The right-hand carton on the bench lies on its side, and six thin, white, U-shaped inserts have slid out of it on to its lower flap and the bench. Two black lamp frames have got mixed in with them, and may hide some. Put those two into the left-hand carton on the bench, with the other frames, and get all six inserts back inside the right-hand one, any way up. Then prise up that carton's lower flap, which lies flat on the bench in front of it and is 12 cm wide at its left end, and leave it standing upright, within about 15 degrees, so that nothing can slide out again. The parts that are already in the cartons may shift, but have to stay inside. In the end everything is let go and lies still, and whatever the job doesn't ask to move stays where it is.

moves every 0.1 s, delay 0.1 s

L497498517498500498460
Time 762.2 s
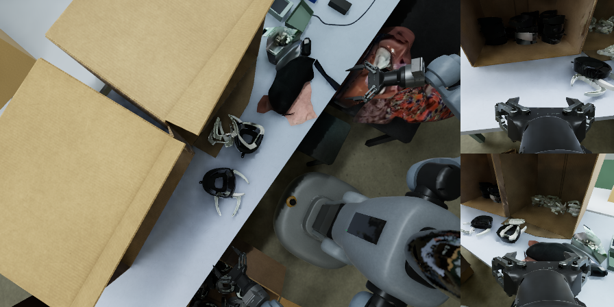C583 R606753341418557507507499600103e730726272 L490795181440559554567500574103e604746084

L495495534496500495460
L491488559495501494460e404480498
L488489569493501492460e378467508
L487493570490501492464e376471532
L485495573490501491476e383478555
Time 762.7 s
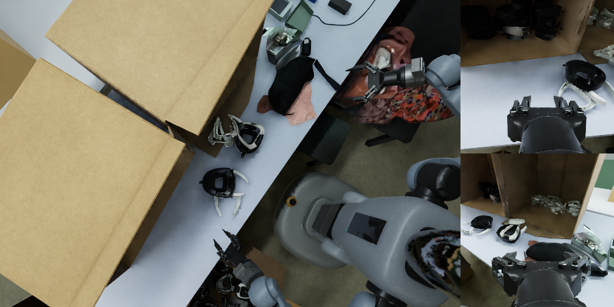C583 R606753341418557507507499600103e730726272 L488794203448570549566497575045e572743088

L482498578488500490490e383472573
L478499584486500490500e387470591
L478499577486500492500e404469591
L477497566487500494500e424468584
L480494537492500499500e459476550
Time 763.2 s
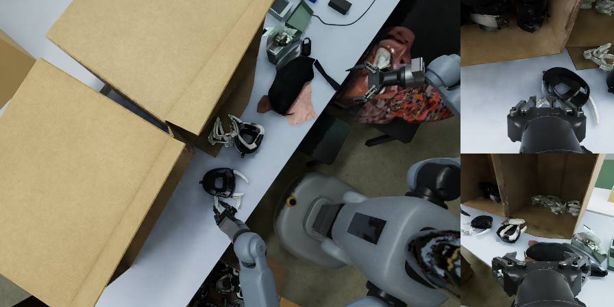C583 R606753341418557507507499600103e730726272 L485796238462585538567496575028e534737114

L486496508
L496503495
hold
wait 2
L493512502
L486523506
